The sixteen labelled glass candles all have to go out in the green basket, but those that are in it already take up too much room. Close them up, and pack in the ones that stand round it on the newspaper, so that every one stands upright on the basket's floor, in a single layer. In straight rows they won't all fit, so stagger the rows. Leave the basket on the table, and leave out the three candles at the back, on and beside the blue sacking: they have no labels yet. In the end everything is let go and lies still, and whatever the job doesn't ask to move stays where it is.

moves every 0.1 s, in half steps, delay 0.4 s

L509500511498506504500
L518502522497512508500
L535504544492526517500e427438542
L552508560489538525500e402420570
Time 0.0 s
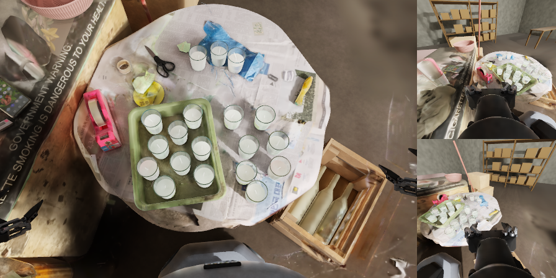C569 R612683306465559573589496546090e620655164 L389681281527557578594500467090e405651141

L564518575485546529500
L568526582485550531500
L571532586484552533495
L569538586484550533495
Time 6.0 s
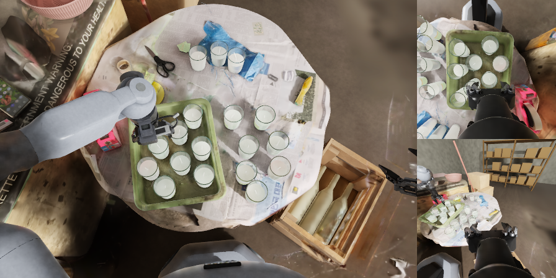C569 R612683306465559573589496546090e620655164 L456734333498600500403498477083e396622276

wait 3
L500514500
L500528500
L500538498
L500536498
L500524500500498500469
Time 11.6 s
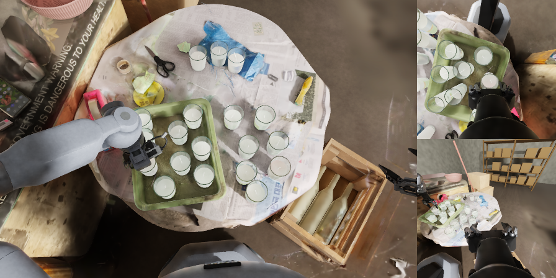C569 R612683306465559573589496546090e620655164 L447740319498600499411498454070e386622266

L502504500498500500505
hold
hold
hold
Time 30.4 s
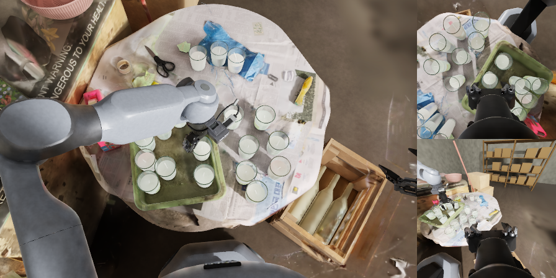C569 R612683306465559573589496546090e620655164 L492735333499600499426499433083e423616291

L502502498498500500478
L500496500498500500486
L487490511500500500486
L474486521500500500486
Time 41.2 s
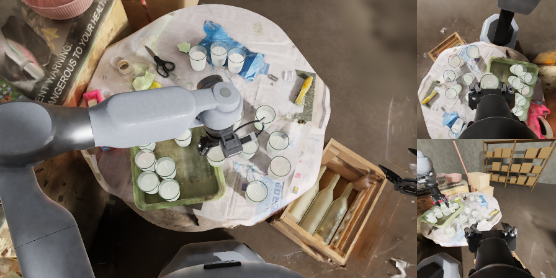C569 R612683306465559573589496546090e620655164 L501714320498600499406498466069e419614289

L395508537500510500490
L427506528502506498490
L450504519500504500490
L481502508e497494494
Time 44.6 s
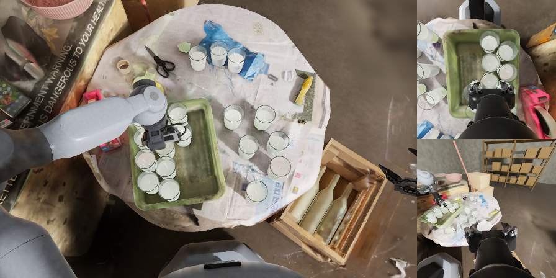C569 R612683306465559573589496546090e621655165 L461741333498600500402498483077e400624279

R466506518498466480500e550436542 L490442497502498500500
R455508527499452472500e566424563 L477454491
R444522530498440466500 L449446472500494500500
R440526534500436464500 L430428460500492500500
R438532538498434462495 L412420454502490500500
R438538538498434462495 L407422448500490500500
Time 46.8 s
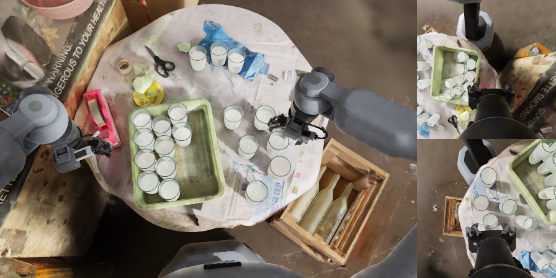C569 R556735337498600501410498544084e623632279 L418709309498600499406498466077e371613234

hold
hold
hold
hold
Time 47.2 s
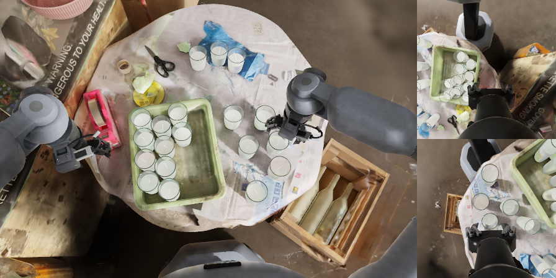C569 R555737338501600501409500542084e620631282 L418709309498600499406498466077e372612234

hold
R496516500
R494530497
R495538493
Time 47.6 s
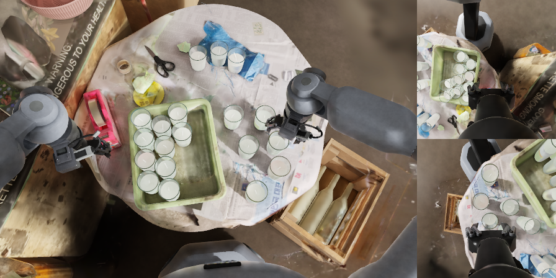C569 R555737338501600502409500542084e620631282 L418709309498600499406498466077e372612234

R498536496
R500524498498500502468e491492509
R500516496498500502468e493486507
R502502500500500500477
R500498498500500500484
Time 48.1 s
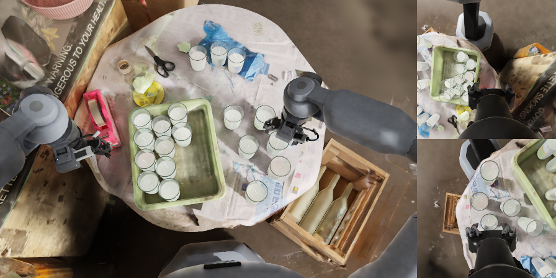C569 R555741338501600502409500542084e619632283 L418709309498600499406498466077e372612234

R500482498500500500484
R500468500500500500484
R498440502
R496418502e507452487
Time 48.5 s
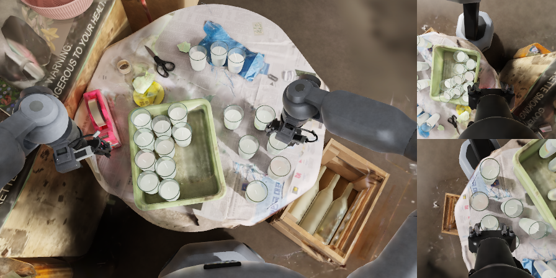C569 R555744338501600501409500541069e618630284 L418709309498600499406498466077e372612234

R493404505e505442487
R498402504
R484426498
R468448495
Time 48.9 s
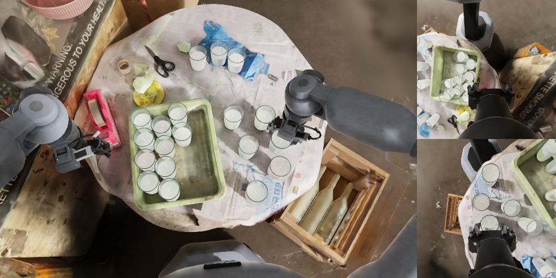C569 R555736337501600501409501542069e619627283 L418709309498600499406498466077e372612234

R437470483e466454520
R414480479e448448535
R399486471
R391490468
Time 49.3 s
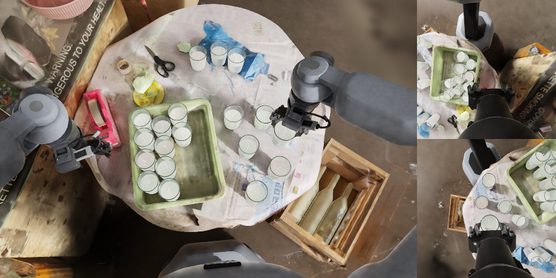C569 R554721338501600501409501542069e619619281 L418709309498600499406498466077e372612234

R381494465
R381498465e411468545
R381504463e403468542
R388502472
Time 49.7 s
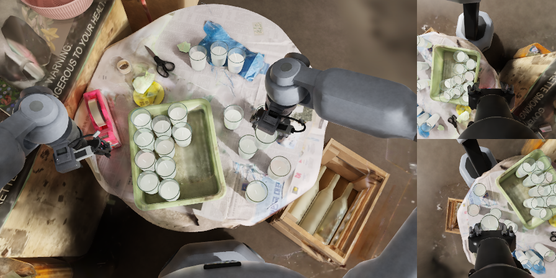C569 R536716333501600502409501542069e608611288 L418709309498600499406498466077e372612234

R396506473
R400510473
R430508480e436496515
R451504487e455492507
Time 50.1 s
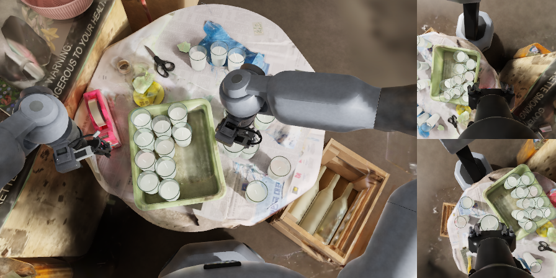C569 R512716326501600501409500542069e591606297 L418709309498600499406498466077e372612234

R482500498
R492500499
hold
hold
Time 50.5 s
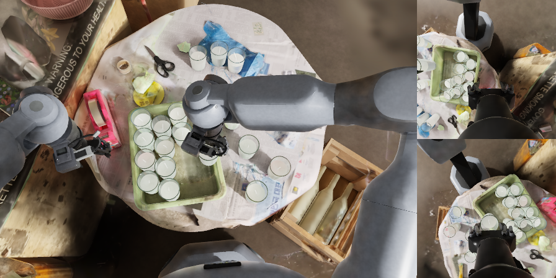C569 R496718321501600501409500541069e576607302 L418709309498600499406498466077e372612234

R498522498
R501544494
R505572492
R503586494
R502582496
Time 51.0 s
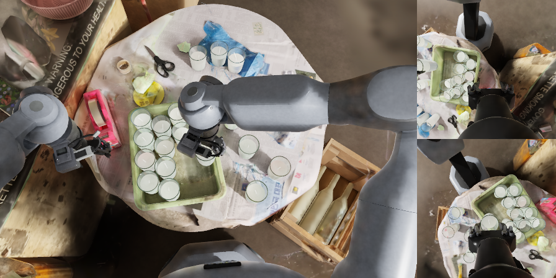C569 R494719321501600502409500541069e574607303 L418709309498600499406498466077e372612234

R502572496
R500552498e499548510
R500538498e505544507
R496520498
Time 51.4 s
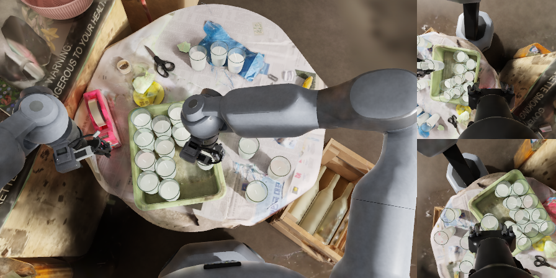C569 R494732320500600502409500541069e572613305 L418709309498600499406498466077e372612234

R500510500
R500504500500500500514
R500504500500500500509
R500504500500500500507e508516501
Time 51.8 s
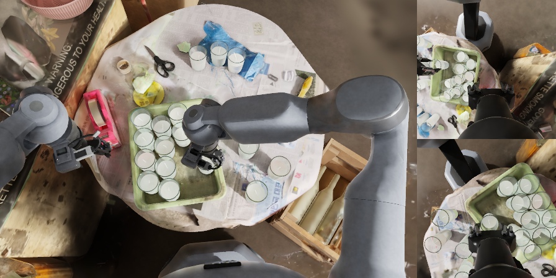C569 R494742320501600502409500541069e571621307 L418709309498600499406498466077e372612234

Re508516501
R498502496
hold
hold
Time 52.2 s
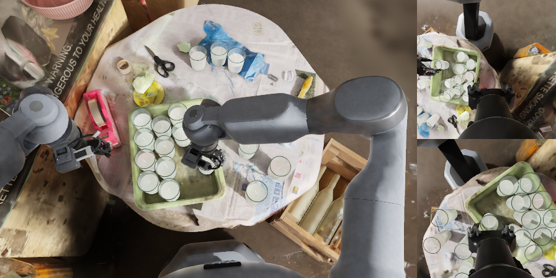C569 R494743320501600502409500541077e571622307 L418709309498600499406498466077e372612234

R500474500
R500448500
R509450513
R522472520
R550474538500502500500
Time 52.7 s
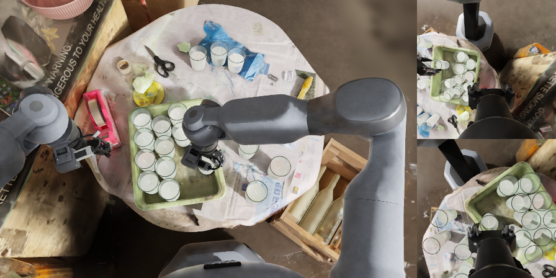C569 R494743320501600501409501541077e572623307 L418709309498600499406498466077e372612234

R570466556500504500500
R589468574502506500505
R594474581502506500505
R600486581500506498505
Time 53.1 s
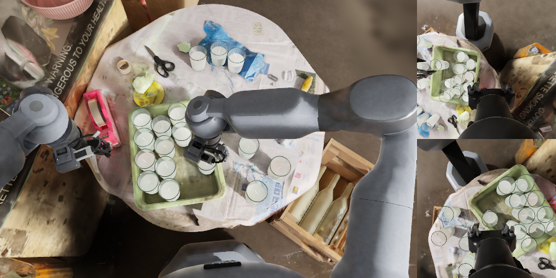C569 R497735323501600501409500541077e576619305 L418709309498600499406498466077e372612234

R600494583500506498500
R600510583500508500500
R600520583502508500500e525504489
R595532575500506498500e515510496
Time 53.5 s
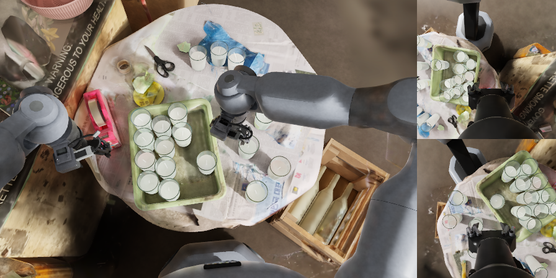C569 R514729336500600501410500544081e588616301 L418709309498600499406498466077e372612234

R587534568
R563530549500504500500
R545526531
R521512514
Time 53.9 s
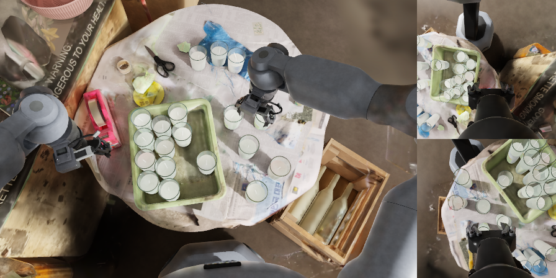C569 R531731351500600501412499547083e595616298 L418709309498600499406498466077e372612234

R510506503
hold
hold
hold
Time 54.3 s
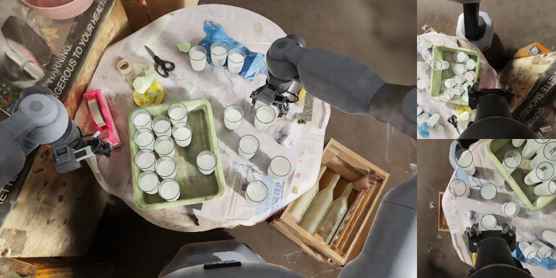C569 R545736362500600501413499549083e596620298 L418709309498600499406498466077e372612234

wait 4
R498514502
R498528502
R498534500
R500534500
R500524502500502498470
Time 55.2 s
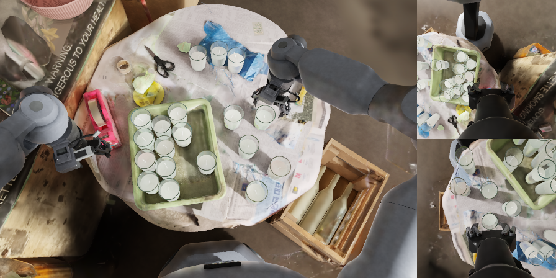C569 R545737362500600501413500549083e596621299 L418709309498600499406498466077e372612234

R500514502500502498470
R500502502502500500478
R502498500500500500487
R502484500500500500487
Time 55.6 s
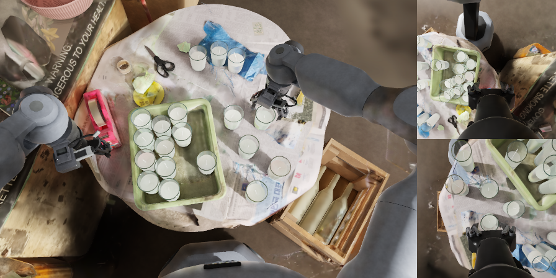C569 R545742362500600501413499548083e595624299 L418709309498600499406498466077e372612234

R502468502500500500487
R498436504
R495414506
R493402507
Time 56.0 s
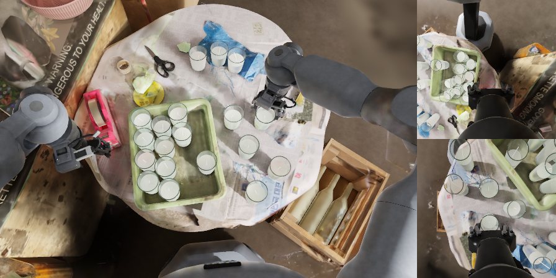C569 R545744362501600501413500549066e595624299 L418709309498600499406498466077e372612234

R495400508
R479420506502506500490
R463442506502512500490
R426466498502520500490e450466515
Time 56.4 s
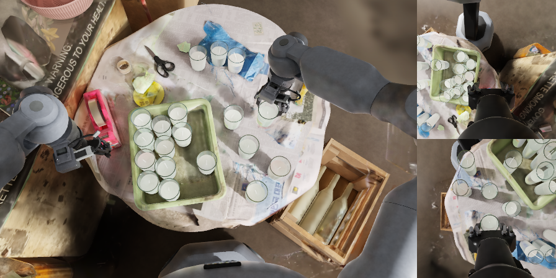C569 R546732361501600500413501549066e597618298 L418709309498600499406498466077e372612234

R400476499502530500490e429468523
R379482499502534500490
R373488500502540500490
R363494497500540500490
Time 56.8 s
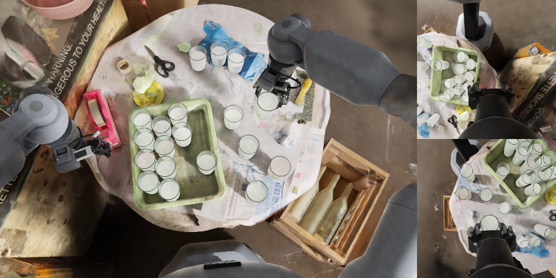C569 R543719361501600500415501553066e597612296 L418709309498600499406498466077e372612234

R362500495500540500490
R375506499502538500490
R386508498502534500490
R417506501500524502490
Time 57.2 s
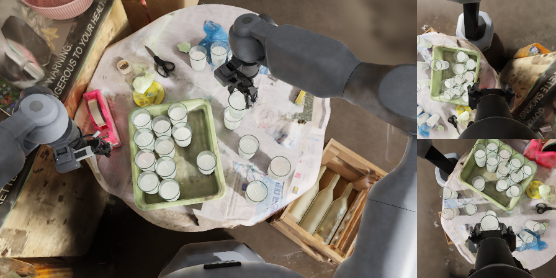C569 R517716361501600501435500576066e578610302 L418709309498600499406498466077e372612234

R443502502500516502490
R479500508502510500490e474496499
R490498501e486490498
R502494504
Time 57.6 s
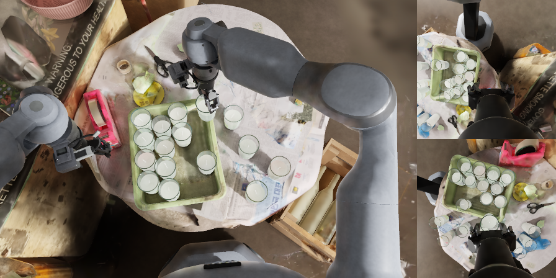C569 R493718359502600501456500590066e560613306 L418709309498600499406498466077e372612234

R500494504
R498494504
R498494504
R498496502
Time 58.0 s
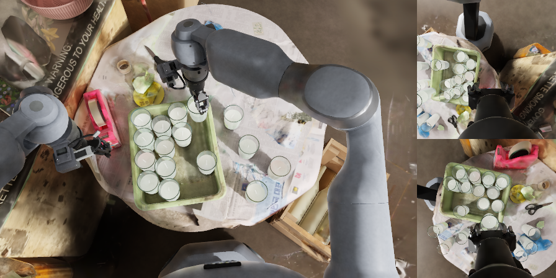C569 R489719359502600500461500592066e555614306 L418709309498600499406498466077e372612234

hold
hold
hold
hold
hold
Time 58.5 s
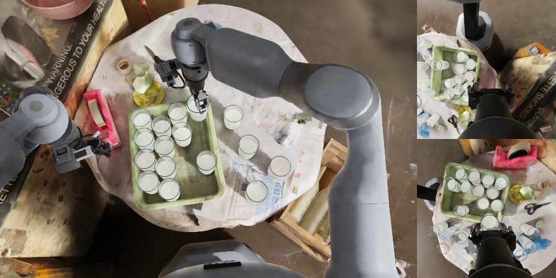C569 R488718359502600501461500592066e555614306 L418709309498600499406498466077e372612234

R500524496
R501546492
R503576488
R503590492
R504586496
R502574496
R502552500
R502538498
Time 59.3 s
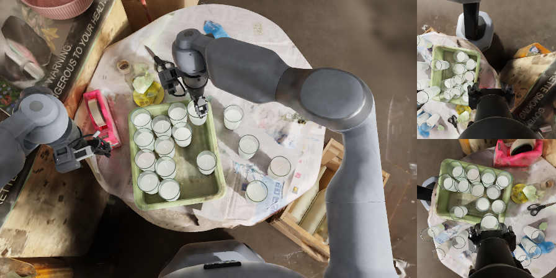C569 R488726359501600502461499592066e555618307 L418709309498600499406498466077e372612234

R502522500
R502514500
R500508500500500500514e506520501
R502508500500500500511e508520501
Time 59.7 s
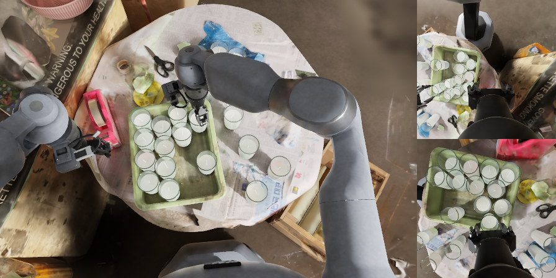C569 R488740358501600501461500592066e553627308 L418709309498600499406498466077e372612234

R500506496498500502509
R504506498
R504504498
R504504498
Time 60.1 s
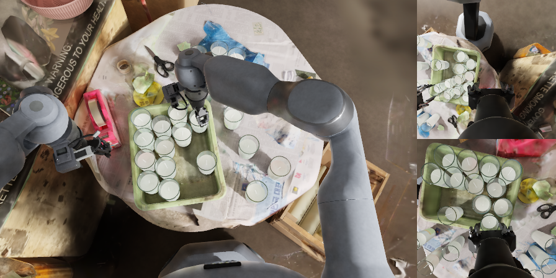C569 R488743359502600502461499592071e553629308 L418709309498600499406498466077e372612234

R502504498
hold
hold
hold
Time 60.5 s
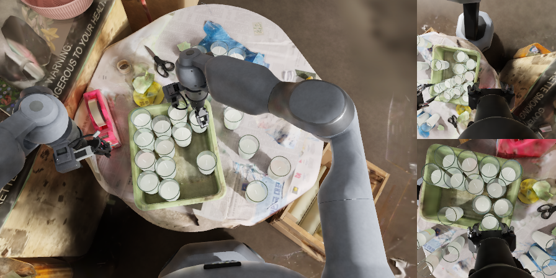C569 R488743358501600501461499592076e553630308 L418709309498600499406498466077e372612234

hold
R500474500
R500448500
R513454507500490500500
R529478507500480500500
R573494510500460498507
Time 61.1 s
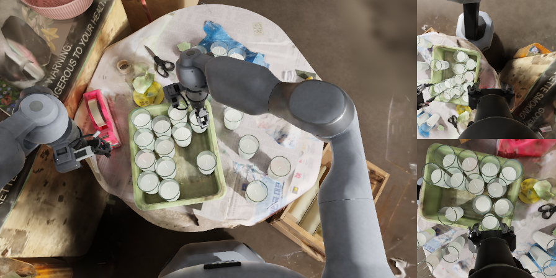C569 R488743358501600501461500592076e553631308 L418709309498600499406498466077e372612234

R599492513500442500507
R613496516500438500505
R609502514502438498500
R580506509500456498500
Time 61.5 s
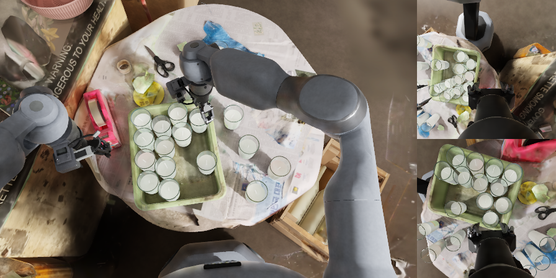C569 R493737359501600500450500586077e558625308 L418709309498600499406498466077e372612234

R552504504500472500500e539502492
R520502502500486500500e523506496
R504502496
R494500497
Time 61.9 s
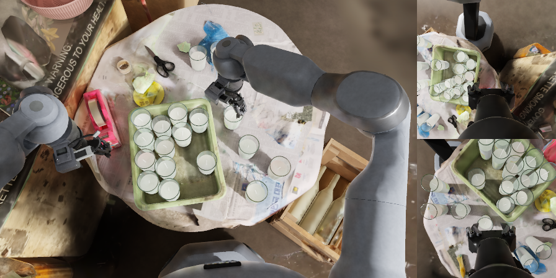C569 R514736362501600501418500557082e572621306 L418709309498600499406498466077e372612234

R496500500
hold
R496500498
hold
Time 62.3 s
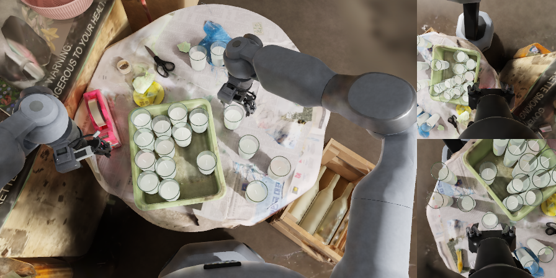C569 R518737363501600501413500549082e576621306 L418709309498600499406498466077e372612234

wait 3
R498514502
R496528504
R500536500
R504534500
R506524503500500500470
R504514502500500500470
R506504503502500500478
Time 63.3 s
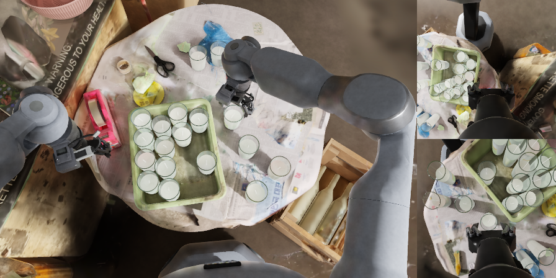C569 R517740363501600501413500549082e575623306 L418709309498600499406498466077e372612234

R504500502502500500487e510510499
R504484500500500500487e512502497
R504470500500500500487
R502438504
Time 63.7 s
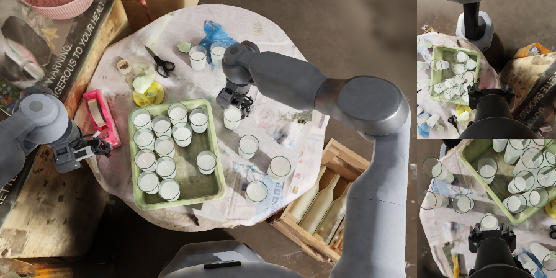C569 R517744363500600501413500549066e574625307 L418709309498600499406498466077e372612234

R499414506
R499402510
R499402508
R487420493502488500490
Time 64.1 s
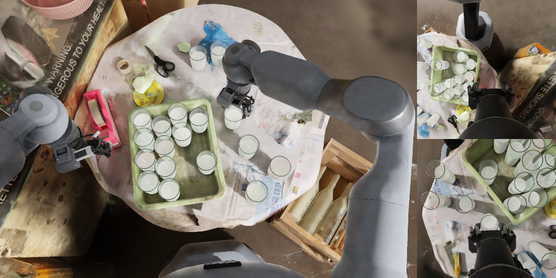C569 R518740362501600501413500549067e576624306 L418709309498600499406498466077e372612234

R470438479502476500490
R439464447500450500490e475454493
R415476428500430500490e460456496
R407492415500422498490
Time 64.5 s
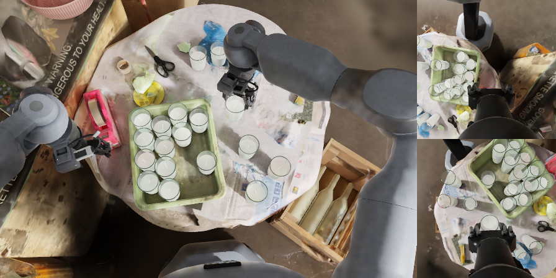C569 R517723362501600501412500548067e578615304 L418709309498600499406498466077e372612234

R408506418502422500490
R430508436500442500490
R454508457500464500490
R481504486502484500490e497516506
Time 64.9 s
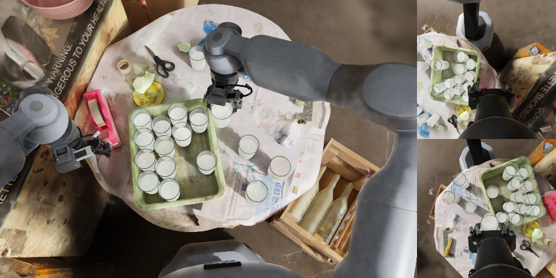C569 R506716352500600501402500517067e575608303 L418709309498600499406498466077e372612234

R493502493e506514505
hold
R502498504
R502496504
